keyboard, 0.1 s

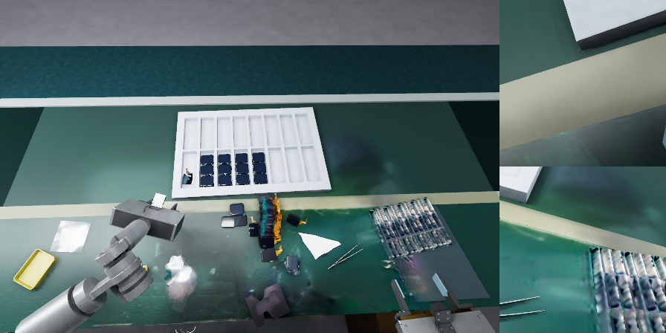R 395 581 -15, -4 36 93, 95 -27 15, 82. L -236 687 190, -1 84 54, 96 16 -23, 54. Camera 770, 3 90 43, 100 -3 0

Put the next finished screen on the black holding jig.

L> a13 f1 s27 k5 e5 j2 z4
